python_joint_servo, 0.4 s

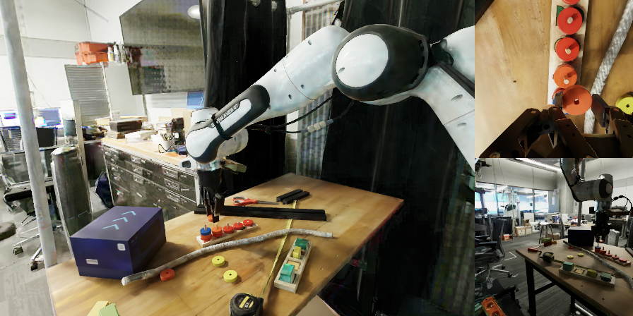R joints -6 34 10 -89 -8 123 -71, 701 24 91, 1 -3 -100, -98 21 -2, 36. Camera 93 461 471, 71 -65 -25, -68 -73 -5
arm.servo_j([-0.109, 0.599, 0.181, -1.559, -0.134, 2.147, -1.245])
arm.gripper.move(0.036)

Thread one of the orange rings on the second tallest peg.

arm.servo_j([-0.113, 0.651, 0.186, -1.495, -0.114, 2.124, -1.246])
arm.gripper.move(0.000)
